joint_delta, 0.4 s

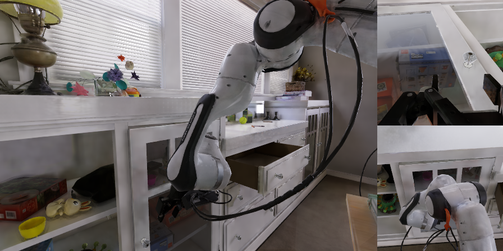R joints -2 56 14 -113 29 197 -13, 645 84 -433, 43 10 -90, 18 97 19, 61. Camera 210 538 -28, 59 -80 -11, -81 -59 -1

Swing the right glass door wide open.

R530591508619504491523501
